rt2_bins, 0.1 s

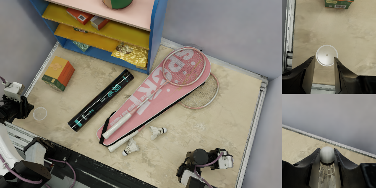R 283 -464 100, 37 -93 -5, -93 -37 3, 22. L 157 448 135, 70 6 -71, 10 -100 1, 32. Camera 135 -106 1047, 27 11 -95, 39 -92 0

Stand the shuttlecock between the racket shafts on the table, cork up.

0 128 128 126 128 128 128 255 128 128 128 128 128 128 160
